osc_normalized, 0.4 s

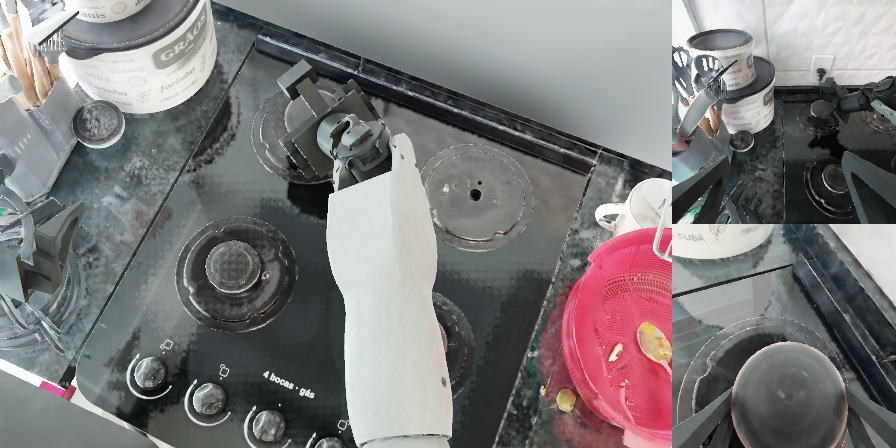R 660 104 38, 44 57 -70, 87 -46 18, 79. L 340 250 301, 93 0 -37, 0 -100 0, 89. Camera 166 -144 1013, 35 15 -93, 40 -91 0

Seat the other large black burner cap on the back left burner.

[0.000, 0.005, 0.004, 0.003, -0.002, -0.003, -0.40, 0.000, 0.000, 0.000, 0.000, 0.000, 0.000, -0.98]
